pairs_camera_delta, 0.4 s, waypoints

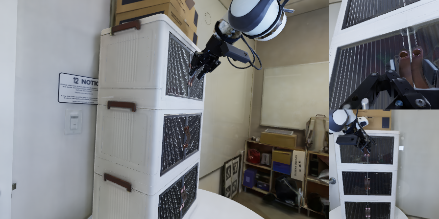R 129 -142 662, -44 67 60, -82 -4 -57, 47. Camera 551, 6 -100 -3

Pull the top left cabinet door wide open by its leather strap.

position x=+53 y=+3 z=-30 rotation rx=+0.4 ry=-0.1 rz=-0.2 grip=-9
